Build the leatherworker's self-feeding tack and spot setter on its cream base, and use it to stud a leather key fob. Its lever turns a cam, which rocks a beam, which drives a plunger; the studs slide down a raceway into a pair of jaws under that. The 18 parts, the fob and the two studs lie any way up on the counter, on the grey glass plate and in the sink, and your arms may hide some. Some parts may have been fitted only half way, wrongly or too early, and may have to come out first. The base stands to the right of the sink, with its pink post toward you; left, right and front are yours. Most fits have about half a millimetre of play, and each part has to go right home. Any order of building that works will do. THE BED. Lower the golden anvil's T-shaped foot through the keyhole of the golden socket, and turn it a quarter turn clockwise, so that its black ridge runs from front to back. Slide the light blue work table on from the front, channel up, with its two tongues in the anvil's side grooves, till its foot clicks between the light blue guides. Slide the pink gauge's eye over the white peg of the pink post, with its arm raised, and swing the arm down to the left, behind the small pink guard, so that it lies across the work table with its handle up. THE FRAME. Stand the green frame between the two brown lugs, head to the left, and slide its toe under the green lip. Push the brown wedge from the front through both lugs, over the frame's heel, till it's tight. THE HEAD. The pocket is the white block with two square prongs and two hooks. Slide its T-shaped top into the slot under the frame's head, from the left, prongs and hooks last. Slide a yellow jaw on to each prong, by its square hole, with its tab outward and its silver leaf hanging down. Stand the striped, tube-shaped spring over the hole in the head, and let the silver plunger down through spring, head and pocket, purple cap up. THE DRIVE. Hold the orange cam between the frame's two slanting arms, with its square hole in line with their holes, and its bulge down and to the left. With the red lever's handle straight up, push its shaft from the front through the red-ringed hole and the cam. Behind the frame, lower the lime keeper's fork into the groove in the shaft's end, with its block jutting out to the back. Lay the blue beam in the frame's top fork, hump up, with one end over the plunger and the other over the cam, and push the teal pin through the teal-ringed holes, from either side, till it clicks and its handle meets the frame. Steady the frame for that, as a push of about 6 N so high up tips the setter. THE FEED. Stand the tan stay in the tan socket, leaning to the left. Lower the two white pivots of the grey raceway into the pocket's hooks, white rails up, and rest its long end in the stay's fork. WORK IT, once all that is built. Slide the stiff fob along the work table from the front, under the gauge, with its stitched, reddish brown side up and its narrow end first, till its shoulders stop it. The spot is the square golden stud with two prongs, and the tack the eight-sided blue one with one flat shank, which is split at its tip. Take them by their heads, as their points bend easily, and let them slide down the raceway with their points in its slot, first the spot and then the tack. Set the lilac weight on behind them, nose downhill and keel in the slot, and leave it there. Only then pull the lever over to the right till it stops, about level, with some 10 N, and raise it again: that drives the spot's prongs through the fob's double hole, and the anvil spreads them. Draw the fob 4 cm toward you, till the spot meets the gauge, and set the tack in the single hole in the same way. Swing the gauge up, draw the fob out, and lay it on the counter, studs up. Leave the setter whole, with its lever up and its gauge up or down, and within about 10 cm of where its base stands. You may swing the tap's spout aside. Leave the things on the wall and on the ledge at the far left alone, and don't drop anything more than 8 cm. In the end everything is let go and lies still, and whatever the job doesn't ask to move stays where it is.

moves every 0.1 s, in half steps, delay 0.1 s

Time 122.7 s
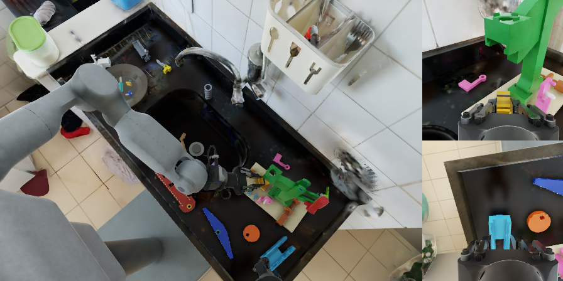C570 R545710228527594520442499582037e524567154 L549723293586551507507500400024e421646340

L500498500500500500477
L500498500500500500477
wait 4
L501500499500514500490
L501500499500530500490
L501500499500536500490
L500500500500536497490
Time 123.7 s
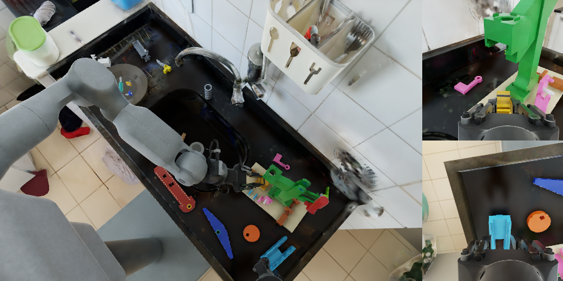C570 R545710228527594520442499582037e524567154 L549723293586551495494500400024e420643342

L501500499500536497490
L501500499500536500490
L501500499500536500490e501488504
L501500499499536499490e503496500
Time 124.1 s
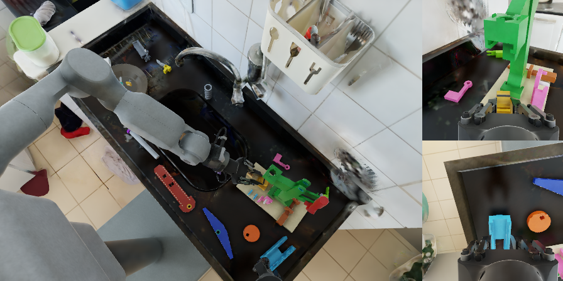C570 R545710228527594520442499582037e524567154 L549723293582551473468500405024e419638345

L501500499499536499490
L501500499499536499490
L501500499500536497490
L501500499500536497490
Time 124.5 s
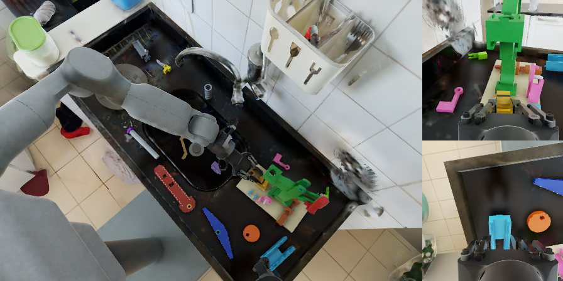C570 R545710228527594520442499582037e524567154 L548723292572549452445500417024e422636344

L503500500500522500490
L503500500500508500490
hold
hold
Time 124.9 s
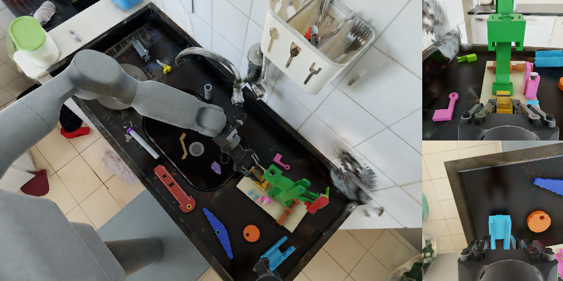C570 R545710228527594520442499582037e524567154 L548723292566549443434500425024e426636342

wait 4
L501500499500500500519
L501500499500500500519
L500500497500500500516
L498502504500498500505
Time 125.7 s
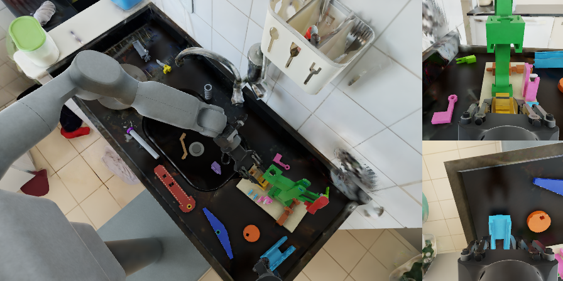C570 R545710228527594520442499582037e524567154 L549723291566549442434500425039e426636342

L497502503
hold
hold
hold
